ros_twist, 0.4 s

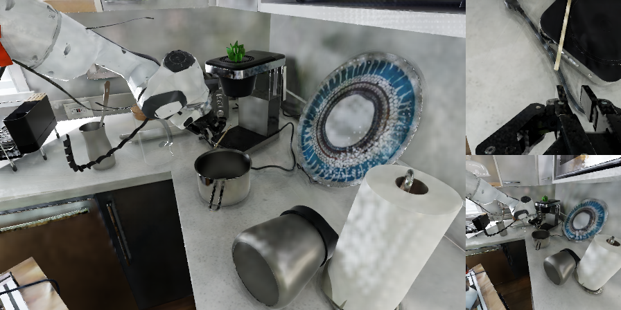R 702 29 122, 48 25 -84, 57 -81 9, 22. Camera 140 -559 536, 64 56 -52, 65 -76 -2

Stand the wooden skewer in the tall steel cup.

twist: {linear: {x: 0.023, y: 0.023, z: -0.032}, angular: {x: 0.09, y: -0.07, z: -0.16}}
gripper: {position: 0.022}
